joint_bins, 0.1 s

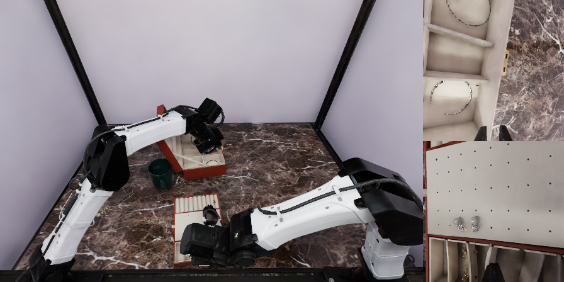R joints 90 112 70 -23 21 79, 84 34 37, 37 37 -85, 12 -93 -35, 2. L joints -44 139 130 -48 0 -68, 435 -18 106, 38 -37 -85, 31 -81 50, 13. Camera -166 5 652, 76 0 -65, -1 -100 0

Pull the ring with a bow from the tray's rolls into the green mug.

128 128 128 128 129 128 0 126 123 121 122 128 130 46
